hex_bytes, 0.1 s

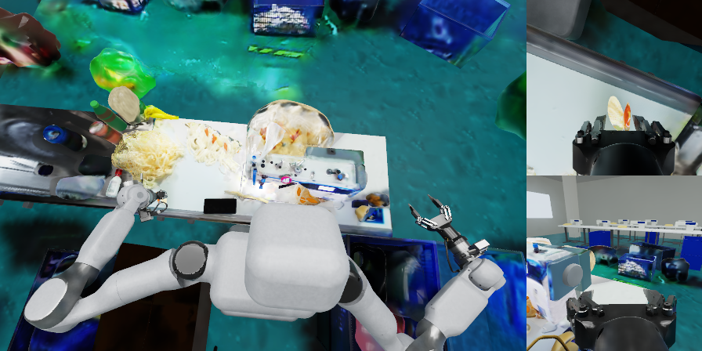R 611 940 217, -39 26 88, 91 -1 41, 88. L -466 1139 277, -8 97 24, -96 0 -29, 47. Camera 1155, 1 95 32, 100 -1 0

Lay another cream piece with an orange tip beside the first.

8008008008008008000007667917747FE80C805768
